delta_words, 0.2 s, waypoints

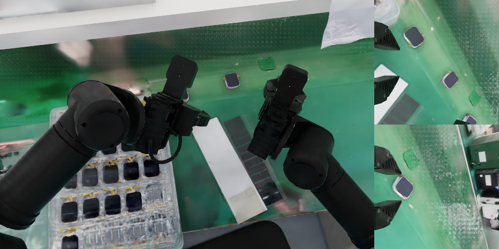R 264 697 381, 37 57 74, 90 -1 -44, 45. L 11 668 298, 22 87 44, 90 0 -44, 45. Camera 753, 0 93 37, 100 0 0

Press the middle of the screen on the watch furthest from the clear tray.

done
